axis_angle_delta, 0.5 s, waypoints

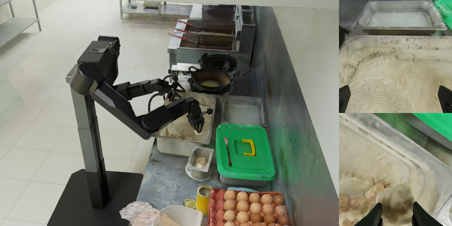R 548 -76 164, 24 -11 -96, 44 -87 21, 29. L 440 229 202, 93 -2 -37, -3 -100 -2, 99. Camera 549 -1548 1284, -9 82 -56, 99 11 0

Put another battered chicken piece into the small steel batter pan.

right position: 1.1 -16.7 1.7; rotation: -0.02 0.17 -0.99 31.4; gripper: 2.6
